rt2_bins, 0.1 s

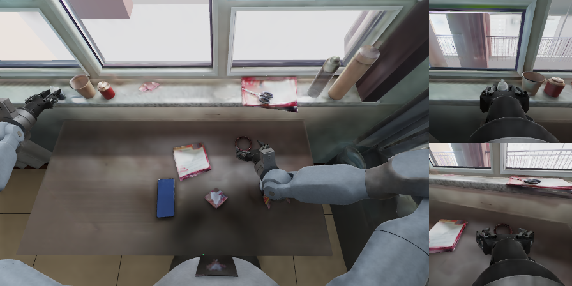R 545 -139 56, 77 21 -60, 26 -96 0, 100. L 713 668 218, 92 0 -38, 0 -100 0, 37. Camera 150 0 906, 43 1 -91, 0 -100 -1

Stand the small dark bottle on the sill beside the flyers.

0 129 123 132 128 128 128 7 125 125 135 128 129 128 182
